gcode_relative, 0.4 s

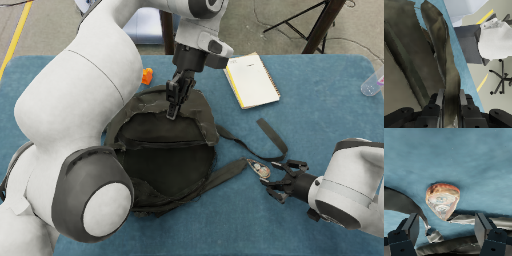R 405 -247 48, 48 54 -69, -75 66 -1, 54. L 508 35 265, -70 30 -65, -55 35 76, 11. Camera 210 -9 852, 39 0 -92, 0 -100 0

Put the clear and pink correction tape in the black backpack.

T1 G91 G1 X2.6 Y2.9 Z-11.0 A0.0 B0.0 C0.0 S54.0
T2 G91 G1 X0.0 Y0.0 Z0.0 A0.0 B0.0 C0.0 S0.0
